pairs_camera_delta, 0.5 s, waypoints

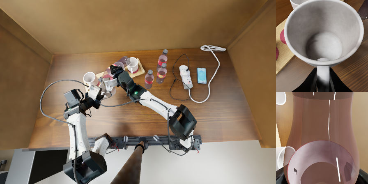R -154 -130 708, -62 -62 48, -2 -60 -80, 59. L -231 22 750, 41 -36 84, 86 46 -23, 13. Camera 879, -4 -34 -94

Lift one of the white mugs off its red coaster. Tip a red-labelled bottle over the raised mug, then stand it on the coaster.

R: position x=-2 y=+0 z=+12 rotation rx=+15.4 ry=+17.2 rz=-13.3 grip=-41 | L: position x=+0 y=+0 z=+0 grip=-13
